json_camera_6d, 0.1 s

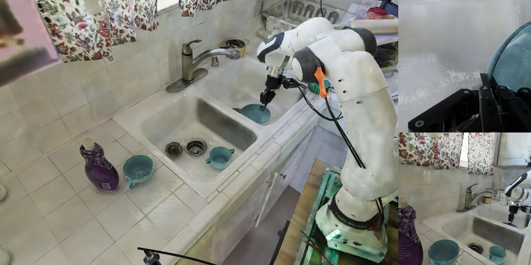R 322 -124 1290, -26 86 43, -64 18 -75, 3. Camera 761, 0 -68 -73
{"arm": {"position": [0.322, -0.124, 1.290], "rotation": [0.722, 0.471, -0.506, -0.640, 0.179, -0.747], "gripper": 0.003}}

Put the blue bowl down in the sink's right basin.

{"arm": {"position": [0.320, -0.119, 1.302], "rotation": [0.722, 0.474, -0.505, -0.637, 0.169, -0.752], "gripper": 0.000}}
